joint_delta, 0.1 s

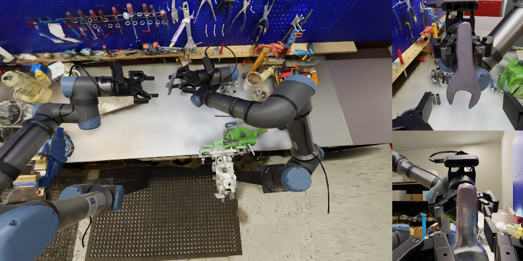R joints -47 -136 -81 60 148 19, 461 32 384, -21 96 21, 98 21 0, 42. L joints -96 -88 -120 -27 28 51, 445 105 376, 18 -91 -39, -98 -19 0, 80. Camera 68 -29 995, 26 -4 -96, -8 -100 2

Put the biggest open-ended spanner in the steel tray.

R500500500500500500460 L477470509556514461499
